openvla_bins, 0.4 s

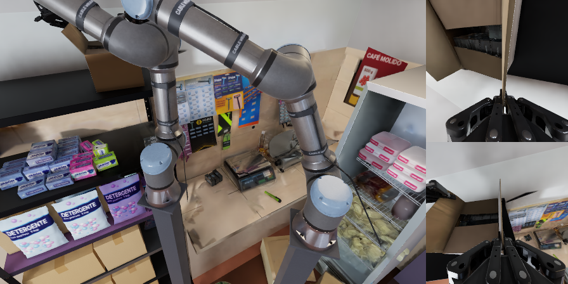R -293 -416 837, -35 19 92, 92 -9 38, 4. L -567 -474 912, 13 23 96, -86 52 0, 5. Camera 748, 0 -80 -60

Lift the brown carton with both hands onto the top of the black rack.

128 127 127 129 128 127 130 128 128 127 127 128 128 132
